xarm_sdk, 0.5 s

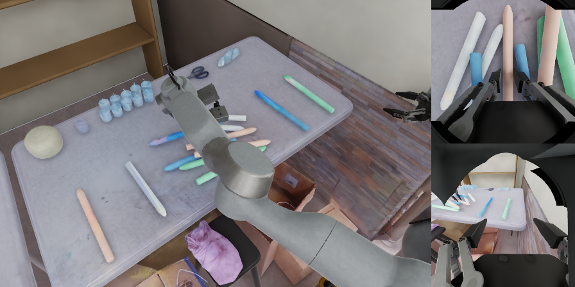R 416 -336 145, 93 25 -27, 26 -97 -2, 98. L 677 152 17, -3 -43 -90, -97 24 -8, 28. Camera 125 513 834, 52 -33 -79, -54 -84 -1
right.set_servo_cartesian([416.0, -336.1, 144.8, -176.7, -74.3, 11.9])
right.set_gripper_position(850)
left.set_servo_cartesian([677.0, 152.1, 16.7, -174.7, -25.0, -106.1])
left.set_gripper_position(239)

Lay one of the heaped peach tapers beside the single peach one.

left.set_servo_cartesian([675.4, 153.1, 15.4, -174.7, -25.0, -106.3])
left.set_gripper_position(0)
